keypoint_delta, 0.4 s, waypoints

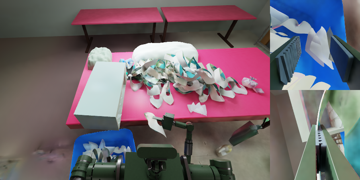R 150 955 511, -94 7 34, 0 98 -22, 0. L -177 1179 257, 28 74 62, 85 -49 20, 40. Camera 1132, -1 76 65, 100 1 0

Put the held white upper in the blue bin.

R500500500500505499500496501 L557450560568408495599457512
